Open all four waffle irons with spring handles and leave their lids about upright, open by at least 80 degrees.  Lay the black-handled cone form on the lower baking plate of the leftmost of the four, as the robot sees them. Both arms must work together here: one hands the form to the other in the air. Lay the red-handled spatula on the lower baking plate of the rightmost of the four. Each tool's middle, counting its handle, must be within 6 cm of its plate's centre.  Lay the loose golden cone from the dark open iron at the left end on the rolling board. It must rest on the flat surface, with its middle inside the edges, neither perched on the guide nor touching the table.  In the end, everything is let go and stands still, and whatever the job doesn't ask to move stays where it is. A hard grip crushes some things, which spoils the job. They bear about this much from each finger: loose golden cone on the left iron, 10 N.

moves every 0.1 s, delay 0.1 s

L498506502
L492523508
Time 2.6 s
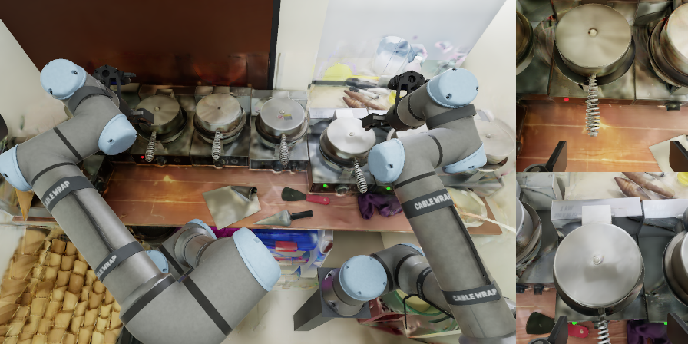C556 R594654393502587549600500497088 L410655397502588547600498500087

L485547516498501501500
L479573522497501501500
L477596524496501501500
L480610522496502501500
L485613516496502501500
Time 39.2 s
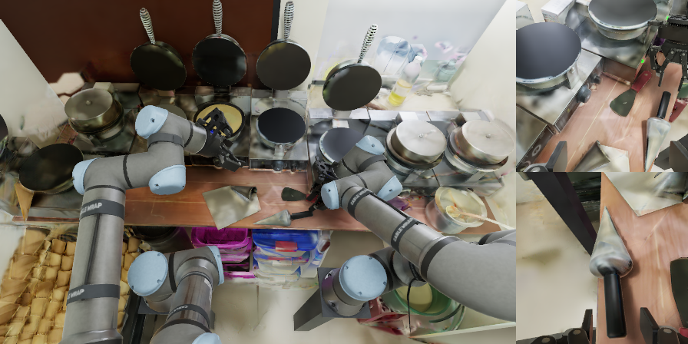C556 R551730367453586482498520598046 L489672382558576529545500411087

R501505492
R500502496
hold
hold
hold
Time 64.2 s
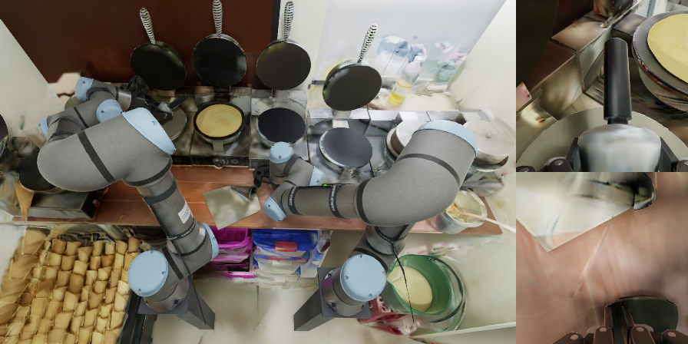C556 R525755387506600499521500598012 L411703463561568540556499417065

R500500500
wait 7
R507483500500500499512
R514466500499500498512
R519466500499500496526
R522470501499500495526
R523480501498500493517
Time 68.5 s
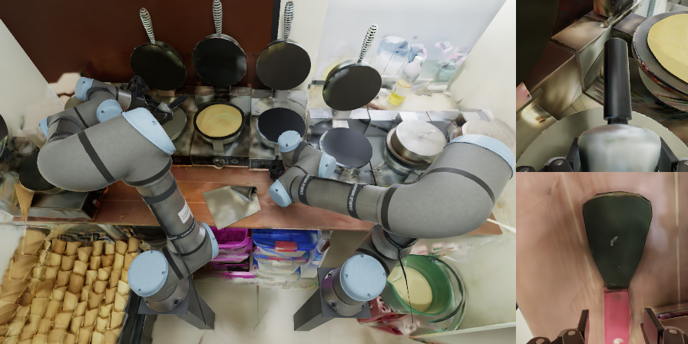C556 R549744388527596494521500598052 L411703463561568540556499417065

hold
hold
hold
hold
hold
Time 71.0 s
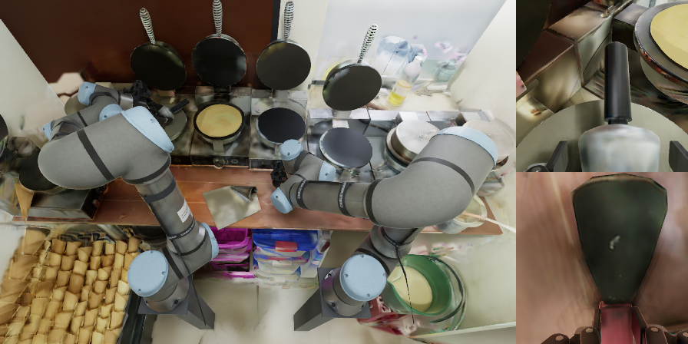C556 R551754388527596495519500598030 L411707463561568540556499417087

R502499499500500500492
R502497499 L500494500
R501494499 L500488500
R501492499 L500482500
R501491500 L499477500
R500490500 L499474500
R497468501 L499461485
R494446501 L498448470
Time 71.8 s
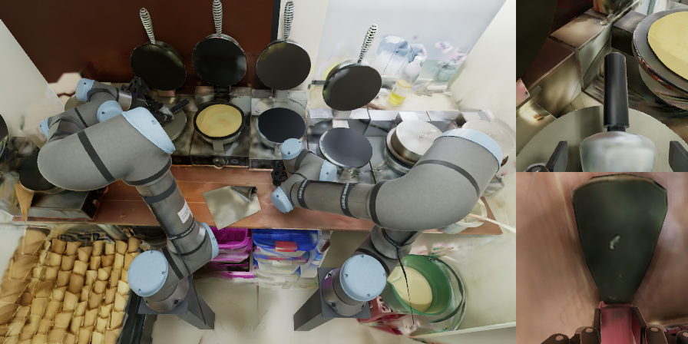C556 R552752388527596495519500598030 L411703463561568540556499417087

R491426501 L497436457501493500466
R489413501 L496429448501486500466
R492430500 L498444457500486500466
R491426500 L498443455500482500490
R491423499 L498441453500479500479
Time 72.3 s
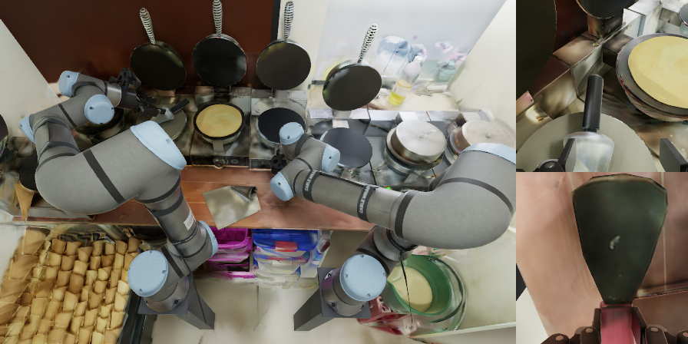C556 R549733388527596495519500598030 L410686451558568545562499422067

R490415500 L497435448500476500492
R489408500 L496429443500473500500
R492428499 L497445455500479500500
R492426499 L498444454500478500500
R491423499 L498442452500478500500
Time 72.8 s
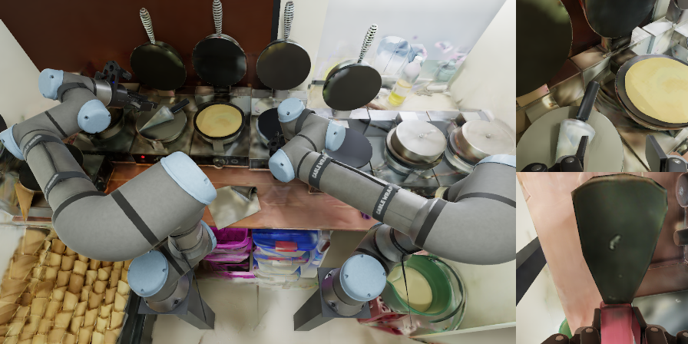C556 R546707388527596495519500598030 L409666435544568558580499440053

R493439499 L498450459500481500500
R495456499 L498460467500485500500
R497474499 L499471476500489500500
R499487500 L499480483500492500500
R499493500 L500484487500494500500
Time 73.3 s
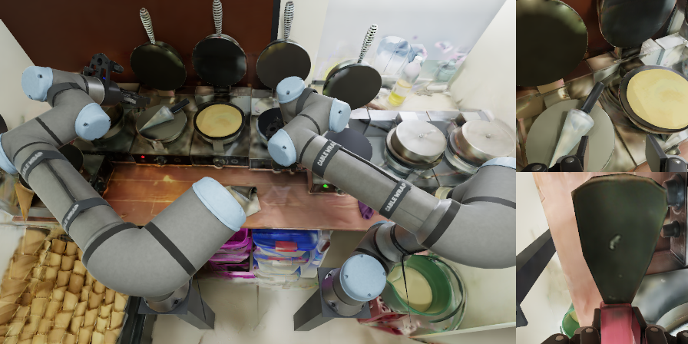C556 R544692388527596495519500598030 L409653425534568565589499454053

R500497500 L500487489500495500500
L500488491500496500500
L500489492500496500500
R500502500 L499490493500497500500
R500502500 L499491493500497501500
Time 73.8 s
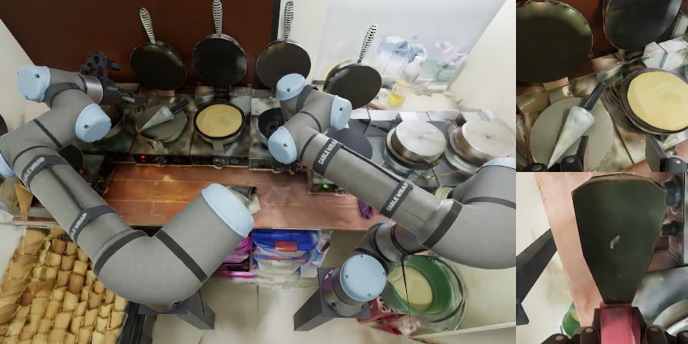C556 R544691388527596495519500598030 L409650422531568566591499458053

R500502500 L499492494
R501502500 L500492495500497501500
L500493495
L500493496
L500494496
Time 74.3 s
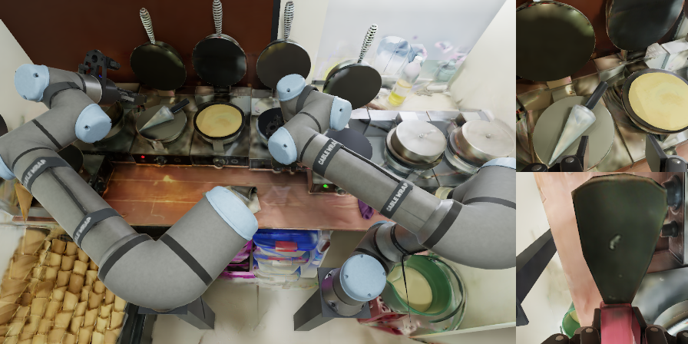C556 R544692388527596495519500598030 L409648421529568567592499461053

L500494496500498500500
L500495496
L500495497
L500495497
L500495497
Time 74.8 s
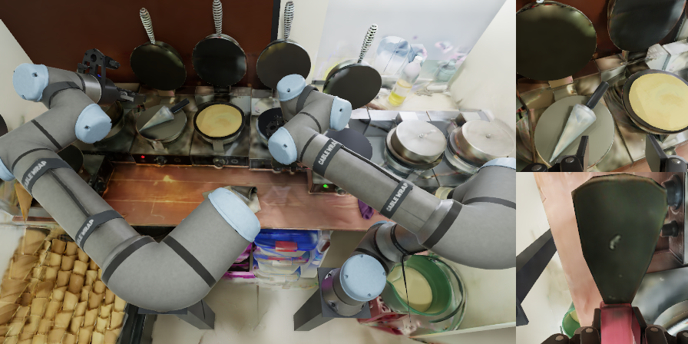C556 R544692388527596495519500598030 L409647420528568567592499462053

L500495497500498500500
L500495497
L500495497
L500495497
L500495497
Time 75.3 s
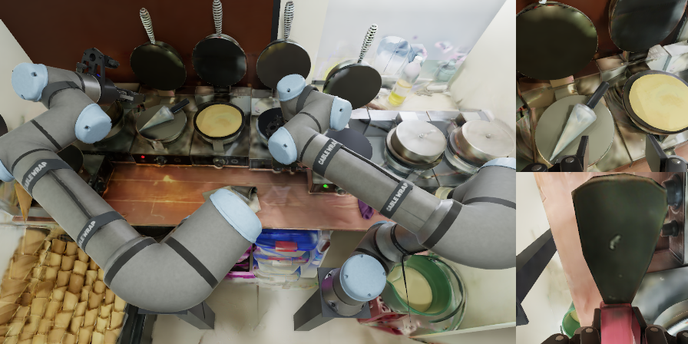C556 R544692388527596495519500598030 L409646419527568568593499463053

L500496497
L500496498
L500497499
L500497499
L500498499
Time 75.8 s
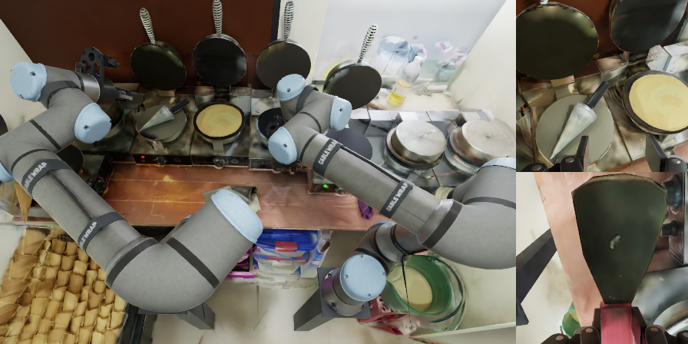C556 R544692388527596495519500598030 L409645419527568568593499464053

hold
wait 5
R504501504500501500490
R518504517500506500490
R540507533500513500490
R566511550500520500490
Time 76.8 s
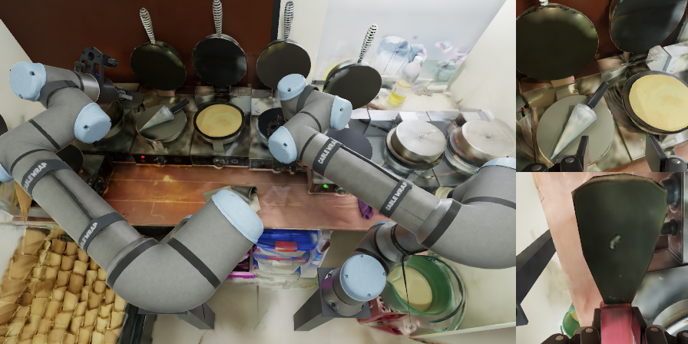C556 R546692390527596494521500598030 L409645418527568568593499464053

R591515560500526500490
R612518563500529500490
R592515548500523500490
R597516542500523500490
R591515532500520500490
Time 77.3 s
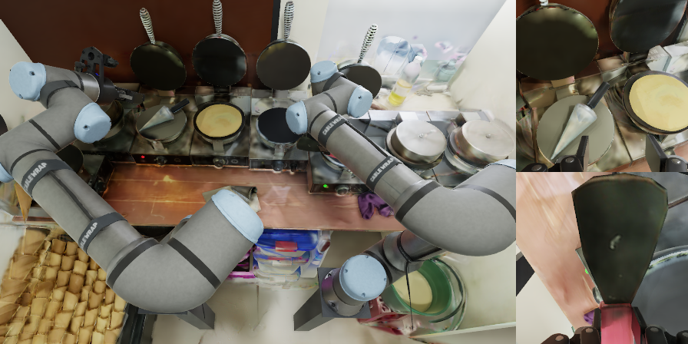C556 R572697408525596488546500589030 L409645419527568568593499464053

R578513524500517500490
R557509516500512500490
R536506509500508500490
R519503505500504500490
R510501502
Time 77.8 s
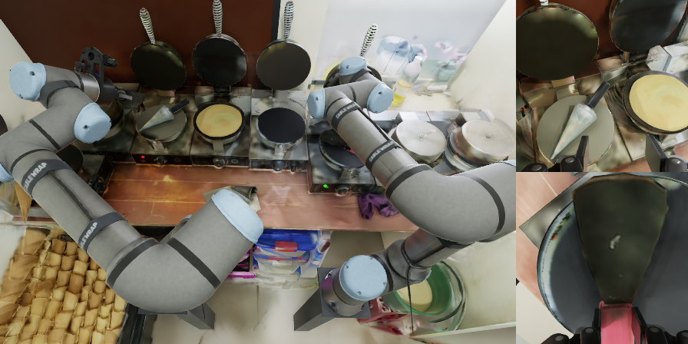C556 R590700414523596484557500582030 L409645419527568568593499464053

R505500501
R502500501
hold
hold
hold
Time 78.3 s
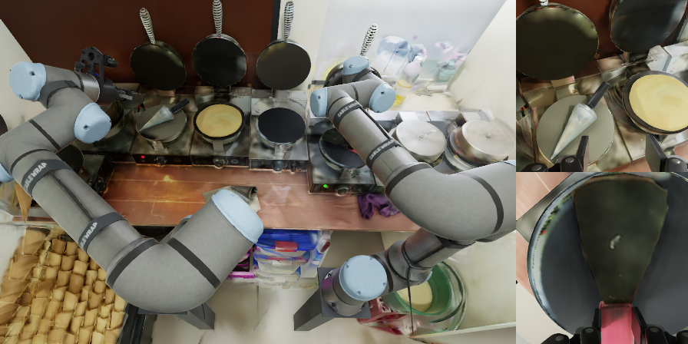C556 R592700415522596484558500581030 L409645419527568568593499464053

hold
L490503502500498500500
L463514504500494500500
L422530505500489501500
L374550500499483501500
L389545498499485501500
L357560484499480501500
L392546484499485501500
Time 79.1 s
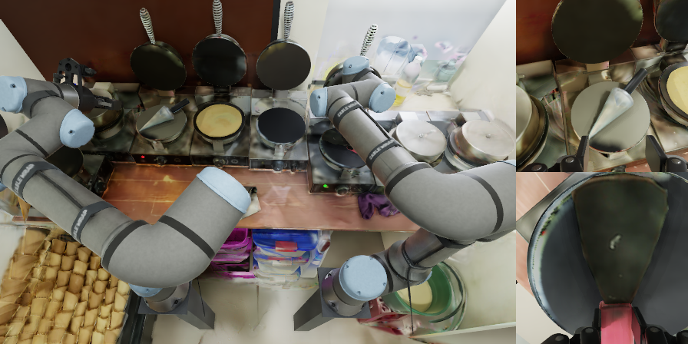C556 R592700415522596484558500581030 L382656419517569570597500476053

L361563464499480501500
L393550468499485500500
L364568443499480500500
L396553452499484500500
L374570425499479500500
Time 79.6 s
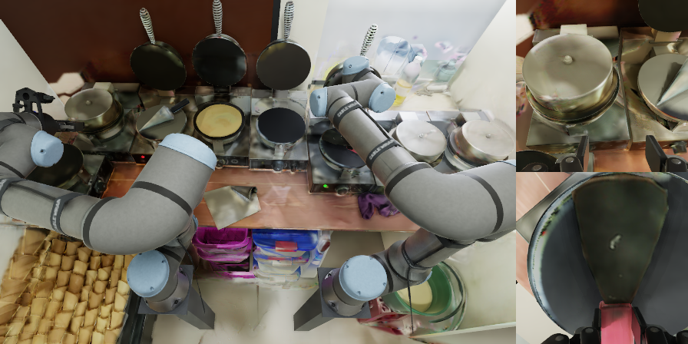C556 R592700415522596484558500581030 L344673407504570571600500495053

L405554439500484500500
L391569414499480500500
L420553431500485500500
L413564410499482500500
L437548430500487500500
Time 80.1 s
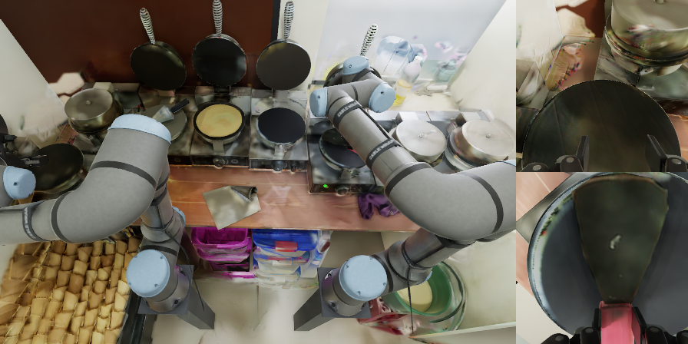C556 R592700415522596484558500581030 L315691385491571570599499514053

L435554417500485500500
L442553416500485500500
L452546426500487501500
L467533446500490501500
L480521466500494501500
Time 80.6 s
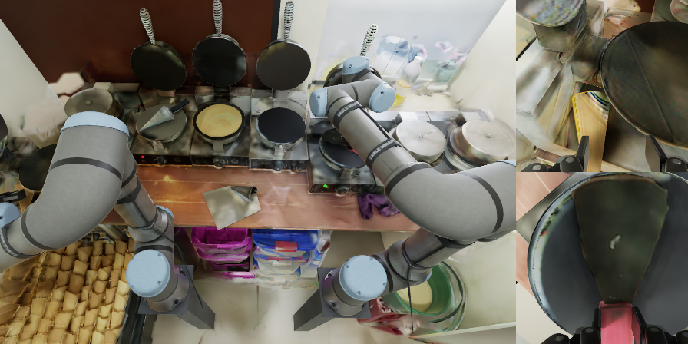C556 R592700415522596484558500581030 L298707361480571568596500528053

L490511482500497500500
L495505491
L498502496
L499501498
hold
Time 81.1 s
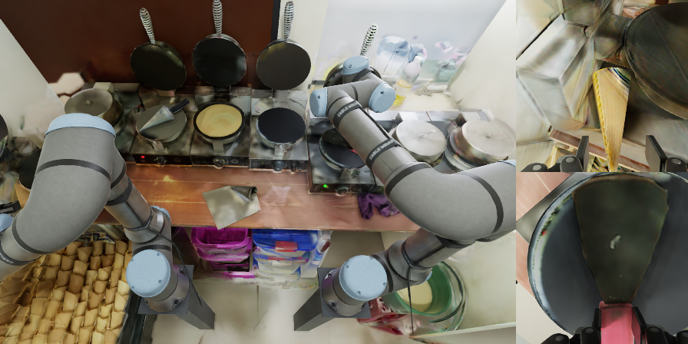C556 R592700415522596484558500581030 L295709357479571567595500531053

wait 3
R500502500 L499504504
R500503500 L498508508
R500505500 L497512512
R500506500 L497516515
R500506500 L497517515
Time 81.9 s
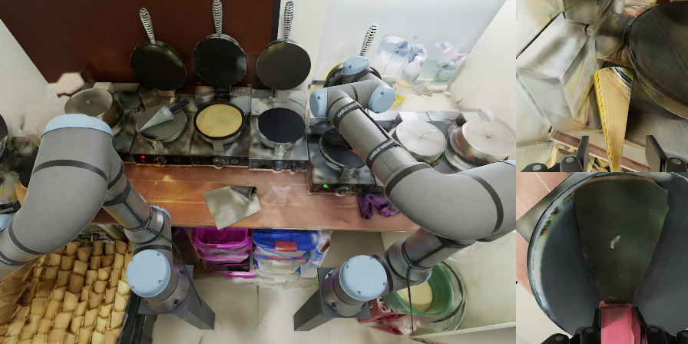C556 R592700414522596484558500581030 L294711358478571568595500531053

R500506500 L497518515
R500506500 L497518516
R500507500 L497518516
R500507500 L497519516
R500507501 L497518515
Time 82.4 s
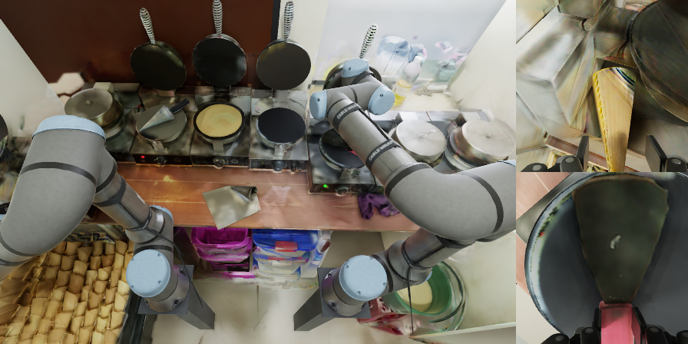C556 R592702414522596484558500581030 L293716363478571568595500531053

R500506501 L497518516
R500505501 L497518516
R500504501 L497518516
R500504500 L497519517
R500503500 L497518515
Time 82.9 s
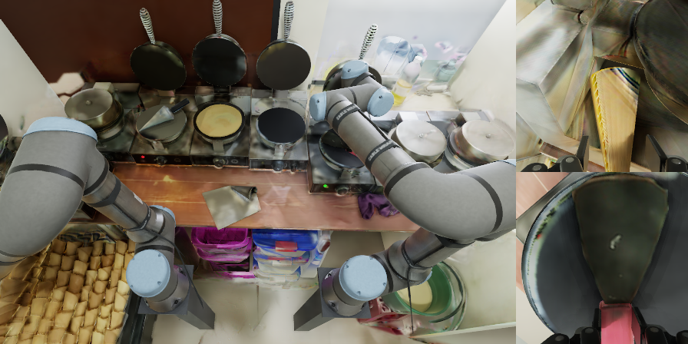C556 R592703414522596484558500581030 L292721367478571568595500531053

R500504500 L498517515
R500504500 L498516514
R500504501 L498513512
R500504501 L499511510
R500503501500501500531 L499508507500500500484
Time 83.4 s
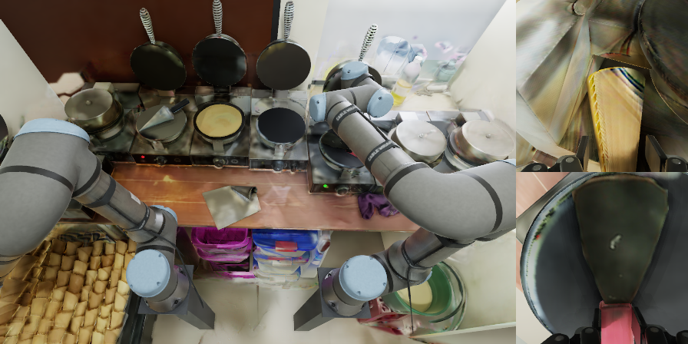C556 R592704414522596484558500581030 L291726371479571568595500531053

R500503500500501500532 L500506505500500500484
R500502500500500500531 L500504503500500500484
R500502500500500500531 L500502502
R499501500500500500521
R499501500500500500508
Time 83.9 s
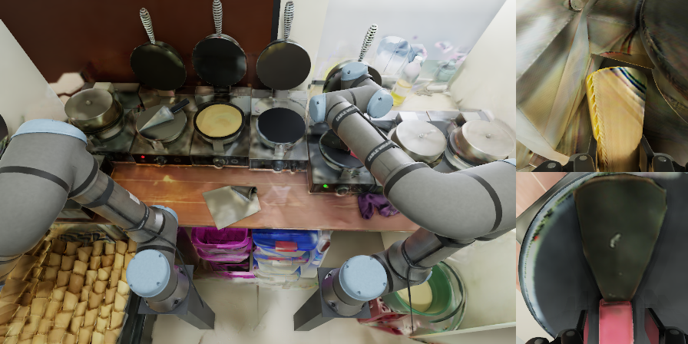C556 R592705414522596484559500581062 L290727372479570568595500531037

R499500500
R500500500
R500498500 L500499496
R500496501 L500498493
R500493500 L501497488
R500490501 L501495484
R500487501 L501494481
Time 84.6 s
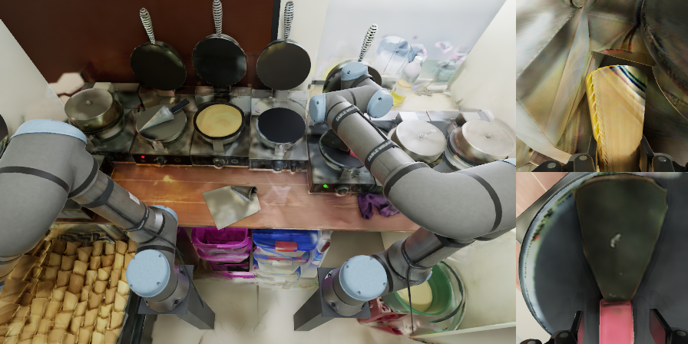C556 R592704414522596484559500581062 L290727371479571567595500531037

R500485501 L501493478
R500486500 L501494481
R500483499 L501488477
R501479499 L501483473
R503474497 L501472469
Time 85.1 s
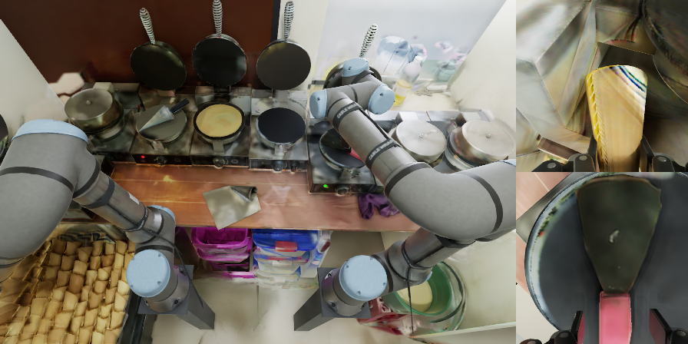C556 R592700414522596484559500581062 L291725365479571567595499531037

R505469495 L501463466
R508461492 L512449475
R511455489 L523439485
R512451488 L534431494500503501500
R513448487 L541427501500507501500
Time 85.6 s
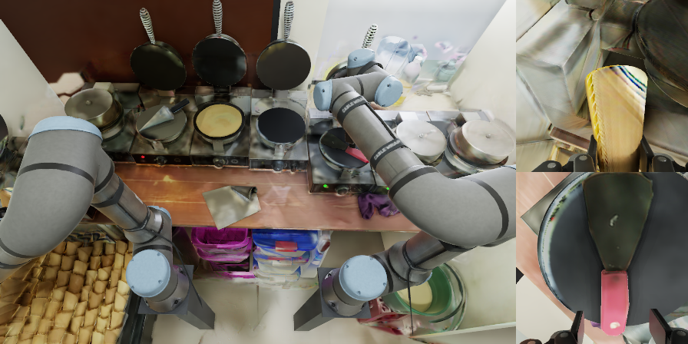C556 R594690412522596484559500581062 L295712357479571567595499530037

R513447486 L545425504500510501500
R513446486 L547423506500512501500
R513446486 L548423506500513500500
R513446486 L549422507500513500500
R511458489 L538441505500510500500
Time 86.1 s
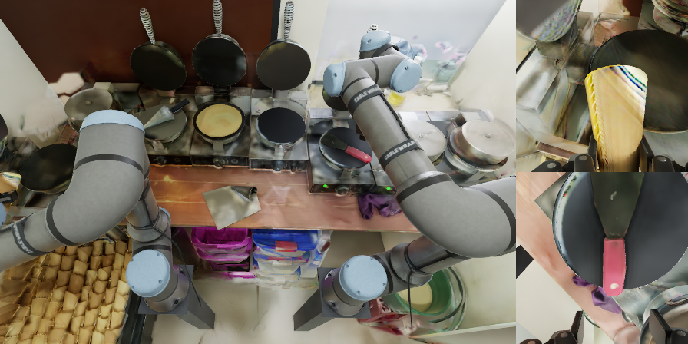C556 R597676409522596484559500581062 L306692359485571569598500521037

R511458489 L538441505500510500500
R511457489 L539440505500511501500
R512453488 L542434506500512501500
R512450487 L545428507500513501500
R513448486 L547425507500513500500
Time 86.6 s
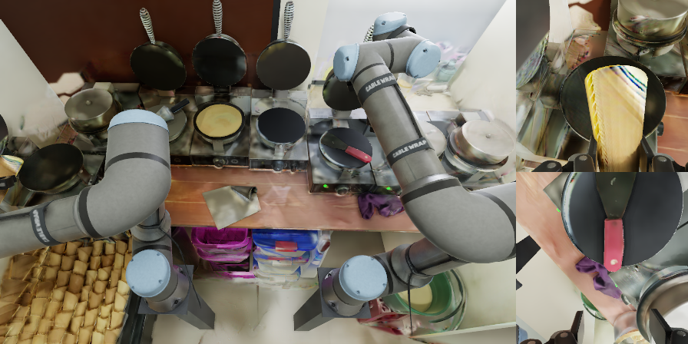C556 R601662405522596484559500581062 L320671361495571570600500508037

R513447485 L549424507500513500500
R510459488 L538442506500510500500
R507471492 L527460504500507500500
R505482495 L516477502500504501500
R503490497 L508488501
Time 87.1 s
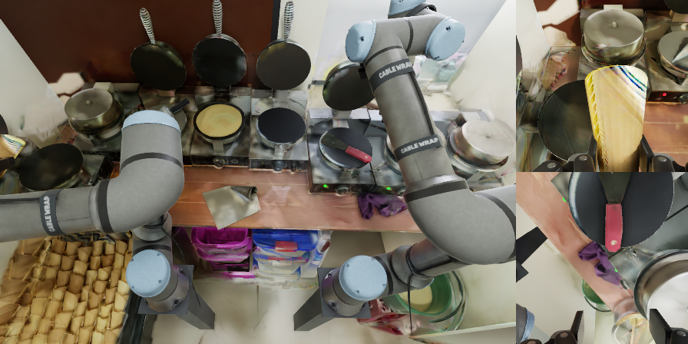C556 R603650402522596484559500581062 L331653363502571570600499497037

R502495498 L504494500
R502497499 L502496500
R501498499 L501498500
hold
hold
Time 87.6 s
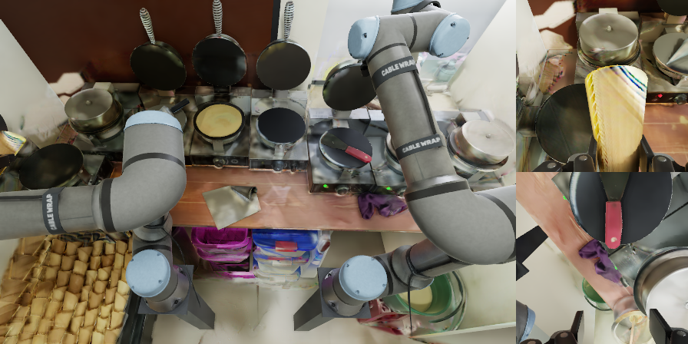C556 R604649402522596484559500581062 L332652363502571570600500496037

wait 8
L502502503500502499500
L507509511500506499500
L515519524500512500500
L526533539499520500500
L539547554498528500500
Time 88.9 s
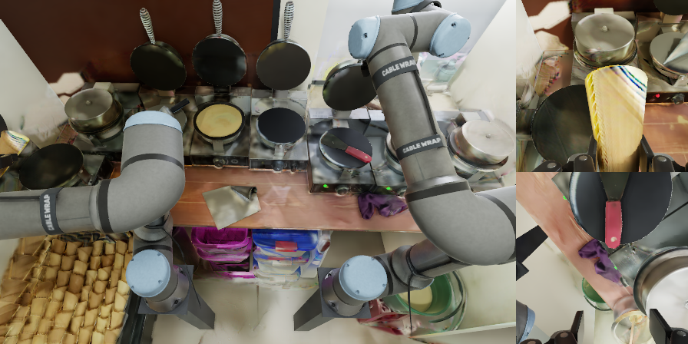C556 R604649402522596484559500581062 L334655367507571570600500490037

L555561567498536501500
L574573576498543501500
L563560561498535501500
L578567563499540501500
L596575563499545500500
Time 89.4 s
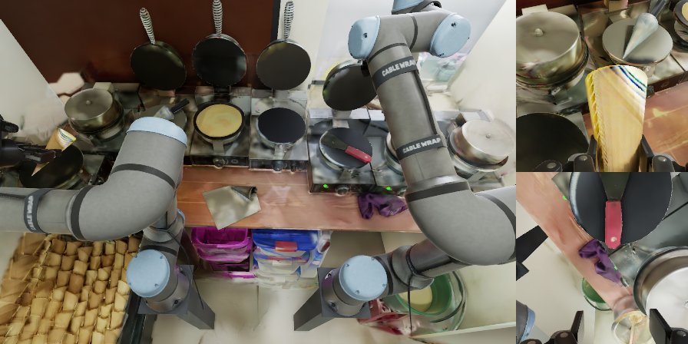C556 R604649402522596484559500581062 L350673387531572562589500455037

L580561549499536500500
L601571549499543500500
L621579544499548500500
L601564533499539500500
L620573526500545500500
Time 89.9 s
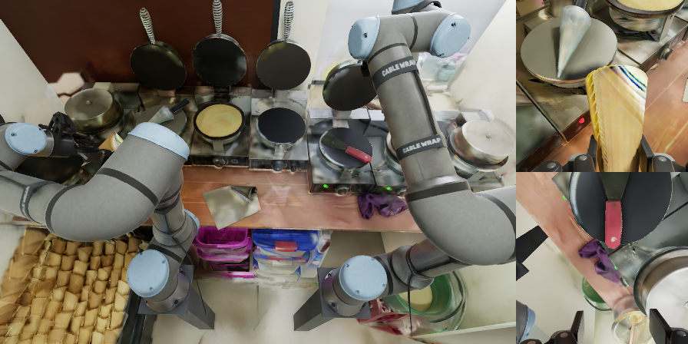C556 R604649402522596484559500581062 L380694404555573541561499421037

L590553515500533500500
L610563507500540500500
L628570495500546499500
L606558492500538499500
L618564480500543499500
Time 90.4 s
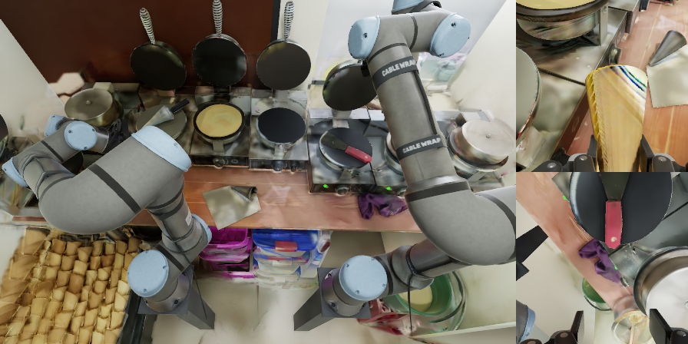C556 R604649402522596484559500581062 L413714409567572515523499403037

L622565466500545498500
L597552469500536499500
L600553458500538498500
L596552449500538498500
L594551442500538497500
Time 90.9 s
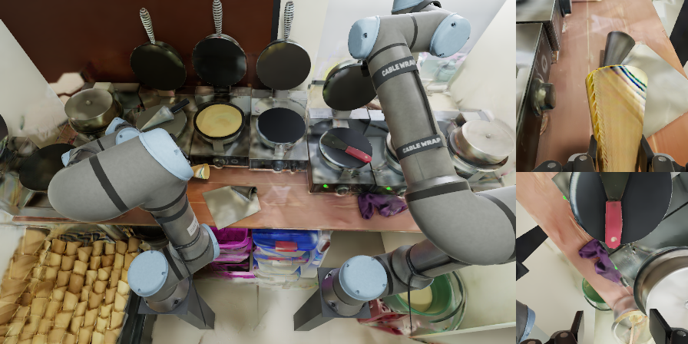C556 R604649402522596484559500581062 L445731400569571487483499402037

L585548439500536497500
L570540444500531498500
L550529456500523498500
L532519470500516499500
L518511482500509500500
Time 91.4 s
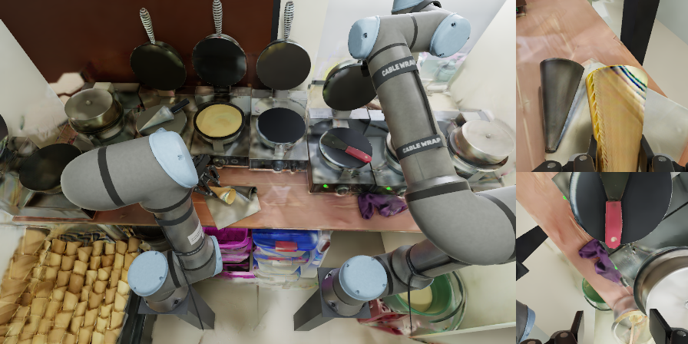C556 R604649402522596484559500581062 L468743385563570465452500412037

L509505491500505500500
L504502496
L502501498
hold
hold
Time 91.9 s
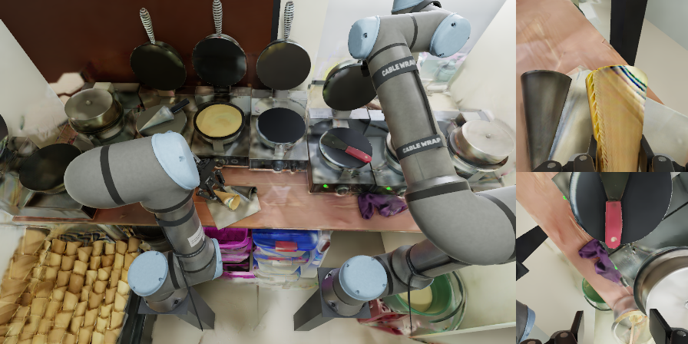C556 R604649402522596484559500581062 L470744383562569463449499414037

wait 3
L500506500
L501512499
L501516499
L502518498
L503518498
L502516498
